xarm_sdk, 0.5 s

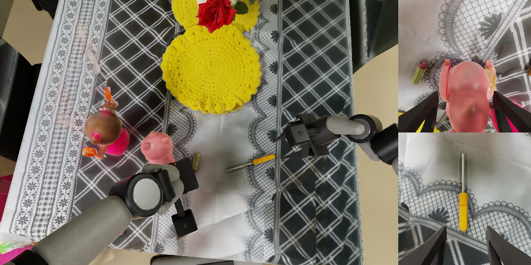R 509 -167 71, -12 63 -77, 98 18 -1, 42. L 461 113 86, 17 4 -99, -24 97 0, 58. Base. Camera 359 96 804, 28 -8 -96, -11 -99 5
right.set_servo_cartesian([509.4, -166.9, 70.9, -179.4, -39.7, 100.1])
right.set_gripper_position(396)
left.set_servo_cartesian([460.5, 113.0, 86.0, 180.0, 9.9, -166.4])
left.set_gripper_position(550)
base.move(0.0, 0.0, 0.0)

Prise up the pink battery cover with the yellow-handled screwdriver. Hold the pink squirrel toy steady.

right.set_servo_cartesian([509.4, -166.9, 70.7, -179.3, -39.7, 99.9])
right.set_gripper_position(392)
left.set_servo_cartesian([460.7, 108.3, 86.9, 181.2, 29.0, -166.8])
left.set_gripper_position(562)
base.move(-0.1, 0.1, 0.0)
